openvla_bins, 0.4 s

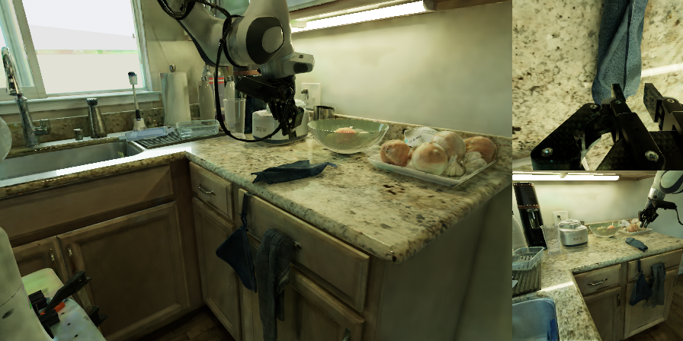R 92 -106 830, 21 80 57, -51 -41 76, 26. Camera 322, -3 -94 -33

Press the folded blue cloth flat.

128 128 128 128 128 128 76
